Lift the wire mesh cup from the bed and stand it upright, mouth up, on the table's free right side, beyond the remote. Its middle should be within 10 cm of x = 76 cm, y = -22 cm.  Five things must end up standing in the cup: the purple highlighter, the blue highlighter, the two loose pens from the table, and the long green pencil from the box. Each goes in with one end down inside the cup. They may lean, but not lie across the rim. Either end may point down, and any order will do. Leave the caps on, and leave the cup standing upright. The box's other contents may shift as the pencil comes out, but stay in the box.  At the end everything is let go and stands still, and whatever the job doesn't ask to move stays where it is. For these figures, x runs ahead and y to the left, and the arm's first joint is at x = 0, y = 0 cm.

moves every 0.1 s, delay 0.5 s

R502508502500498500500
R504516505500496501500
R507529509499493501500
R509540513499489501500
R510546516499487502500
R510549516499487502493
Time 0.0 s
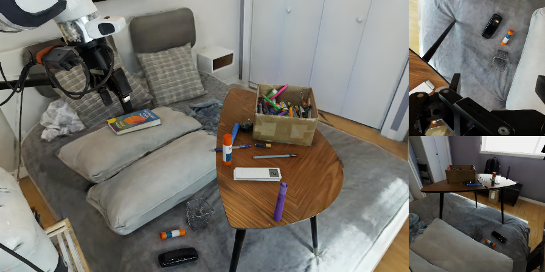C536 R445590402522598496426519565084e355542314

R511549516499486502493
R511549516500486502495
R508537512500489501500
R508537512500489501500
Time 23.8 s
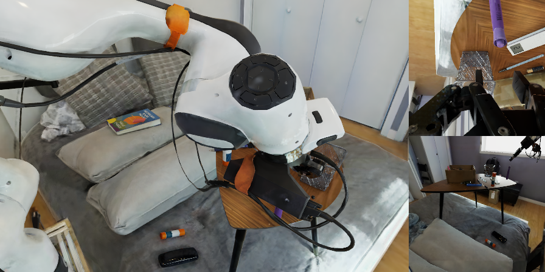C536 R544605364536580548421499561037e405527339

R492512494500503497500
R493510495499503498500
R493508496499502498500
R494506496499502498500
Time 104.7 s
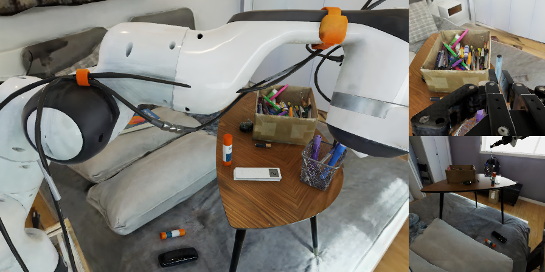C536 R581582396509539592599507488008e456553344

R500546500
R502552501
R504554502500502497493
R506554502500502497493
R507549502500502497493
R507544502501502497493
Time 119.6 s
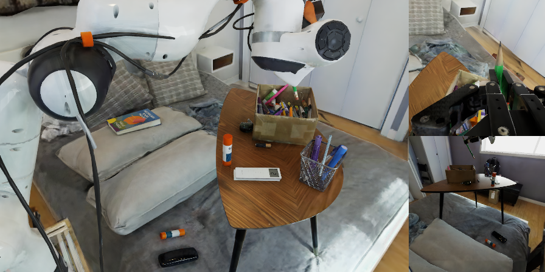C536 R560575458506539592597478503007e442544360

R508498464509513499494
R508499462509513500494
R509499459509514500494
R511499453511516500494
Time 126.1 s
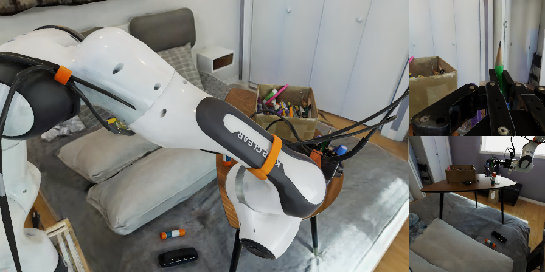C536 R575608394561490578579502438011e441540344

R502500499
R502499500
R502499500
hold
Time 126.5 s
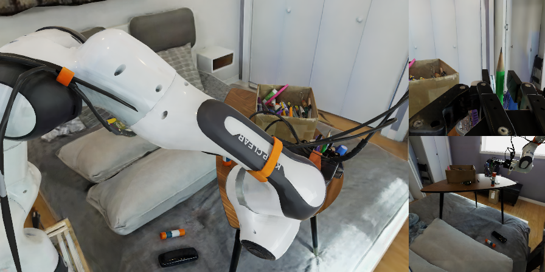C536 R575608394561488579579503439023e441541344

R498500497
R495499494
R486496484
R477492475
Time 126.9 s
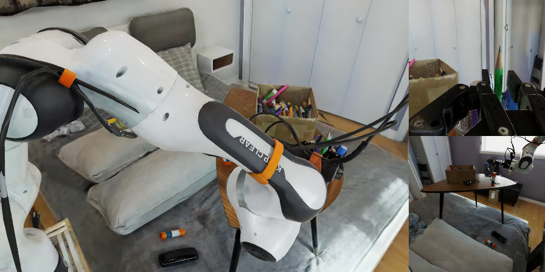C536 R575608394561487578579503439023e442541344

R469480468499499501512
R462467465499499501512
R461456469499498502521
R461450475500498503512
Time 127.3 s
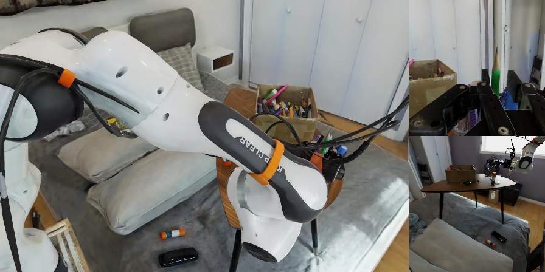C536 R575608393561487578579502439023e442541343

R465459484500498503515
R470470490500498503506
R476486496499499504500
R482497499499499504500
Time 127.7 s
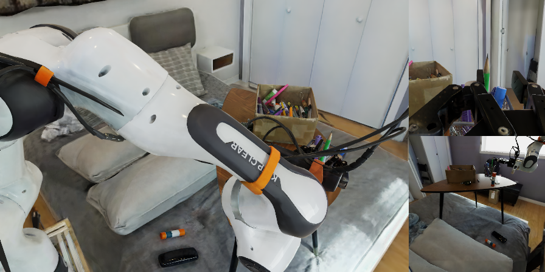C536 R572603383562486578578501438035e438538341

R486503501499499505500
R488505501499499505500
R489504501499499504500
R490502501499499504500
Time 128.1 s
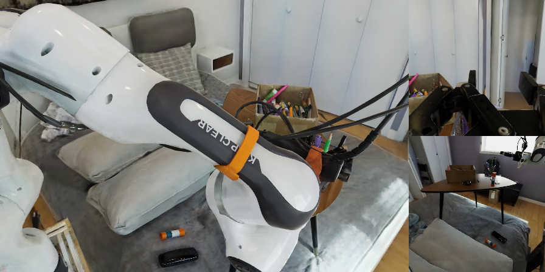C536 R566590377561485578579500438051e428533339

R491501500499499503500
R494499499
R496499499
hold
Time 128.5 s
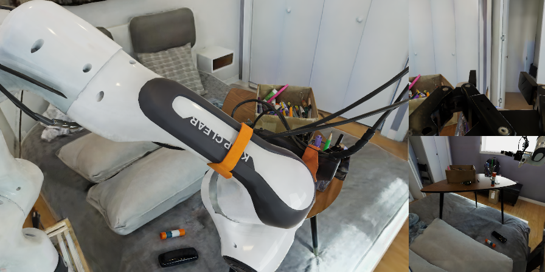C536 R565590377561485578579500439050e426532339

hold
R501502501
R502502501
R502501501
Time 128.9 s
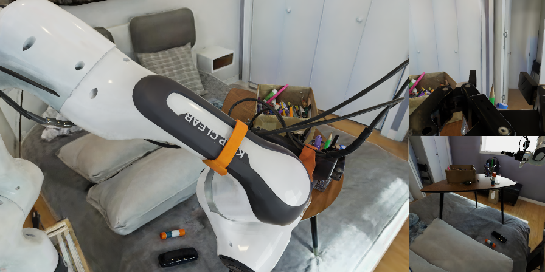C536 R563590377560487579580502439050e424532339

R502501501
R502501501
R502501501
R502501500
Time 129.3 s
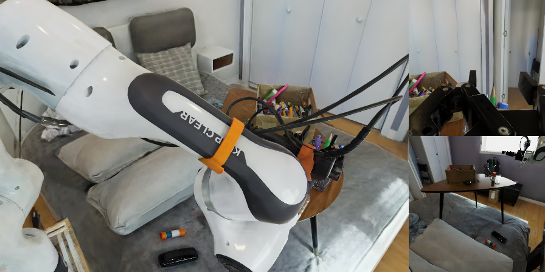C536 R562590377560488579579502439050e423531339

R502501500
R503501499
R502501500
R502500500
R502500500
R502499500
R502499500
R502499500
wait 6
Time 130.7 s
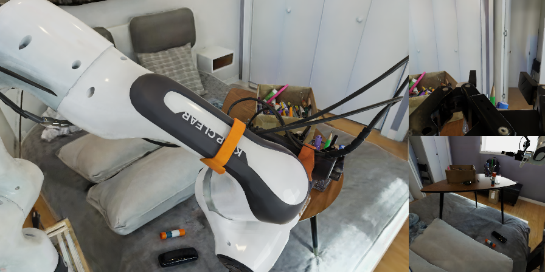C536 R562590377560488579580502439050e424531339

hold
hold
hold
hold
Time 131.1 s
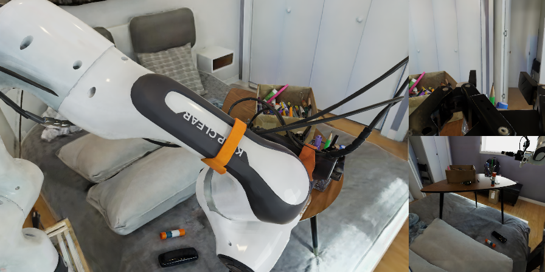C536 R563590377560488579580502439050e424531339

done
